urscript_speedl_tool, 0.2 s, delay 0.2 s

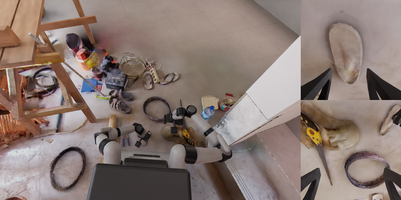R 190 1077 459, -1 100 1, -100 -1 8, 89. L -14 1356 442, 6 99 12, -85 -1 52, 49. Camera 1415, 2 85 52, 100 -3 0

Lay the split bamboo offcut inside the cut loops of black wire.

speedl(in_tool([0.000, 0.000, 0.000, 0.00, 0.00, 0.00]), a=5) # right
rq_move(2) # right
speedl(in_tool([0.001, -0.001, 0.000, -0.01, 0.01, -0.01]), a=5) # left
rq_move(113) # left
